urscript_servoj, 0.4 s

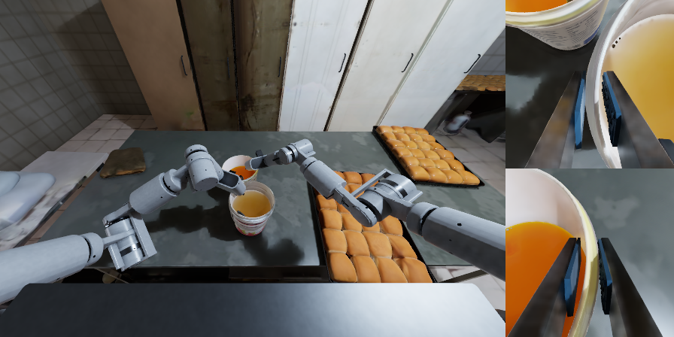R joints -33 104 58 -34 17 45 7, 693 -14 150, 63 30 -71, 39 -92 -4, 13. L joints -130 -102 149 -90 -18 98 -40, 501 77 171, 32 -21 -92, -46 -89 4, 13. Torso joints 292. Base. Camera 60 0 752, 71 0 -71, 0 -100 0
servoj([-0.5691, 1.8066, 1.0175, -0.5862, 0.2950, 0.7921, 0.1301]) # right
rq_move(221) # right
servoj([-2.2603, -1.7724, 2.6084, -1.5641, -0.3137, 1.7159, -0.6989]) # left
rq_move(221) # left
set_torso([0.292])
set_base([0.000, 0.000, 0.0000])

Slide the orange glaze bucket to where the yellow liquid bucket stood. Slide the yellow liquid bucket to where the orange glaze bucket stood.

servoj([-0.5691, 1.8189, 1.0166, -0.5744, 0.2732, 0.7846, 0.1577]) # right
rq_move(255) # right
servoj([-2.2613, -1.7800, 2.6109, -1.5454, -0.3108, 1.7019, -0.6958]) # left
rq_move(255) # left
set_base([0.000, 0.000, -0.0003])
